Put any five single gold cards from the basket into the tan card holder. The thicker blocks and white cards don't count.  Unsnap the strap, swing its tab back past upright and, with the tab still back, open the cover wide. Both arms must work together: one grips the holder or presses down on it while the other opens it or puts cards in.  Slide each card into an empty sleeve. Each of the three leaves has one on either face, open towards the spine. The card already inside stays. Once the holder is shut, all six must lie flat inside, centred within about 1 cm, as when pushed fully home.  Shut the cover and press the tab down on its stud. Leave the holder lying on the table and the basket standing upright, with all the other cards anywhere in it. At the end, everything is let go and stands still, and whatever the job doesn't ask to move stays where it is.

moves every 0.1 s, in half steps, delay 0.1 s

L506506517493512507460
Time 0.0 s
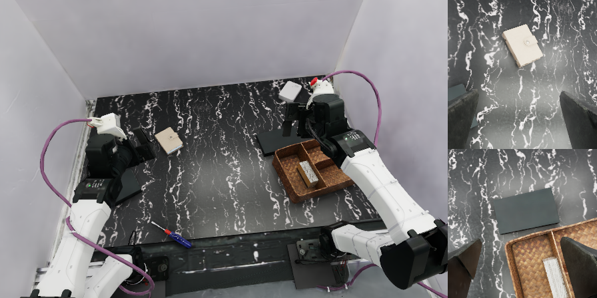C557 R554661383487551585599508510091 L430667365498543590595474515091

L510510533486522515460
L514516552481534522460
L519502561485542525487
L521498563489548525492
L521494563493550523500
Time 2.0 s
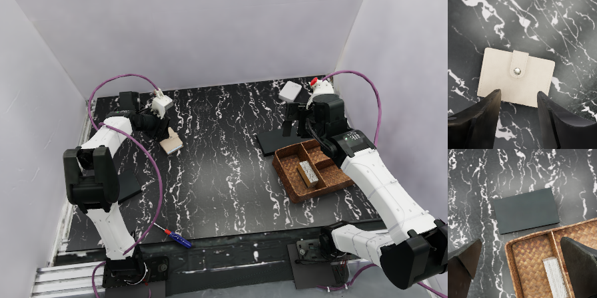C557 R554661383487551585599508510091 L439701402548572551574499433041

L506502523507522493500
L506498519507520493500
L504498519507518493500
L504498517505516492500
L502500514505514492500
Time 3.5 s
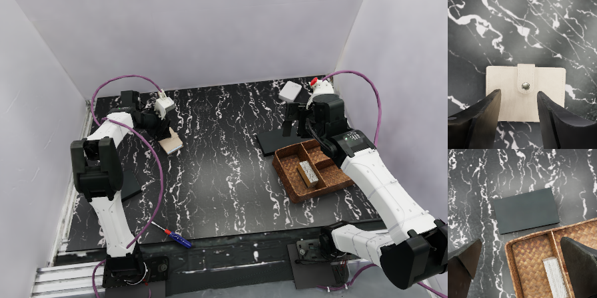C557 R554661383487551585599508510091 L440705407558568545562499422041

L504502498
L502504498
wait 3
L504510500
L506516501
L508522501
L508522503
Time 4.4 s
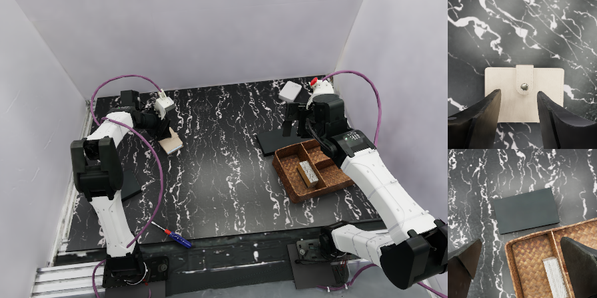C557 R554661383487551585599508510091 L441706407559568544561498421041

L510526501
L510528499
L510532499
L512534497
L510530497
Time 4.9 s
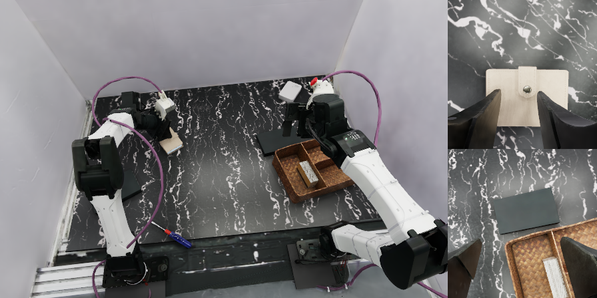C557 R554661383487551585599508510091 L441708408558568545561499421041

L510524497
L510516497
L508514497
L509516495
L509514495
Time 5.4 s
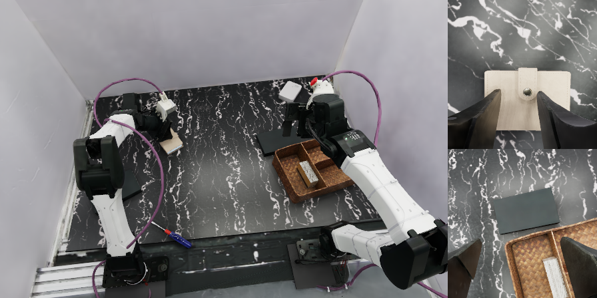C557 R554661383487551585599508510091 L441710408559568545561499421041

L507514495
L504508498
hold
L496502502
L494502499
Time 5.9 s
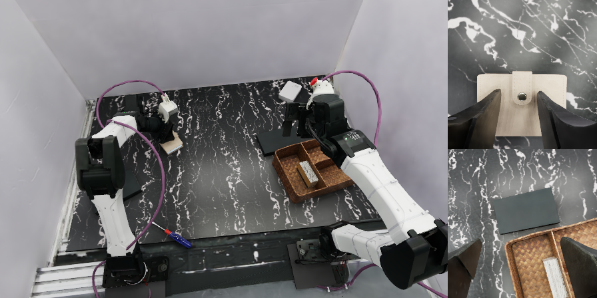C557 R554661383487551585599508510091 L443711408559568544561499421041

L496502500
hold
hold
hold
L498506500
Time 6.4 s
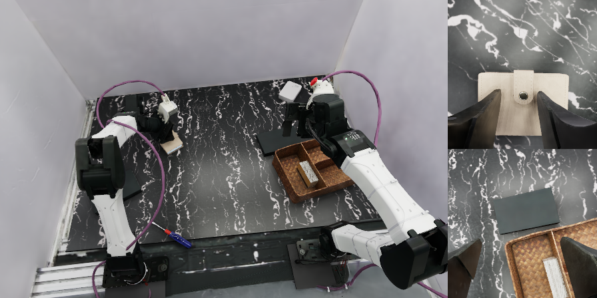C557 R554661383487551585599508510091 L442712408558568545562499421041

L500512500
L500516500
L500522500
L500524500
L500524500
L500524500
L500524500
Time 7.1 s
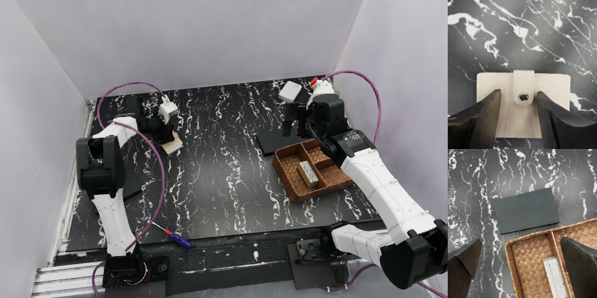C557 R554661383487551585599508510091 L442713408558568545562499422040

L500524498
L500524498
L498524496
L500522496
L498524496
L498524496
L500522496
L500524496
L500524496
L498524496
L498524496
L500522496
L500524496498500500469
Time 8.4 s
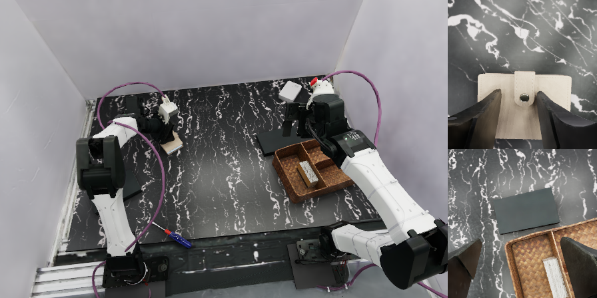C557 R554661383487551585599508510091 L442713408558568545562499422040

L500522496498500500469
L499524494496500500477
L496522496496498502491
L494522495496498502490
L496522496496500504490
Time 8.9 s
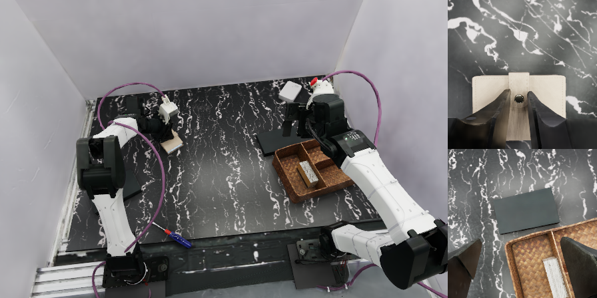C557 R554661383487551585599508510091 L443713408559567546562499421019

L494522495
L496522496
L494522495
L494522495
L494522495
L494522495
L494522495
L494522495
L494522495
L494522495
L494522495
L494522495
L494522495
L503516488
L514510483
L530510461496506504490
L549510439496514504490
L568512415494520503490
